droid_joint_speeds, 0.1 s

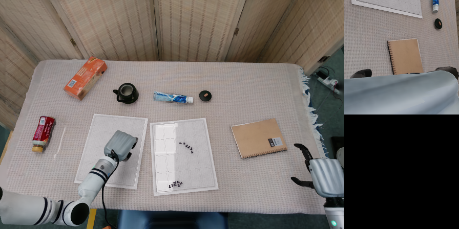R joints 2 -67 5 -88 -88 86 -5, 332 -424 196, 49 42 -77, 85 -5 52, 103, tips -17 69 145, -20 159 147, -29 79 93, -42 84 75, -56 85 63. L joints -60 -79 2 -107 33 63 45, 413 151 94, -5 -27 -96, 92 -38 6, 17, tips 6 98 114, 25 117 142, 24 81 82, 39 86 72, 57 83 68. Camera 208 -20 875, 42 1 -91, -2 -100 -2

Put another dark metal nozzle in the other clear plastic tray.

[0.00, 0.00, 0.00, 0.00, 0.00, 0.00, 0.00, 0.00, 0.000, 0.000, 0.000, 0.000, 0.000, 0.000, 0.000, 0.000, 0.000, 0.000, 0.000, 0.000, 0.000, 0.000, 0.000, 0.35, 0.07, 0.11, 0.19, 0.38, -0.06, -0.30, 0.77, 0.000, 0.000, 0.000, 0.000, 0.000, 0.000, 0.000, 0.000, 0.000, 0.000, 0.000, 0.000, 0.000, 0.000, 0.000]
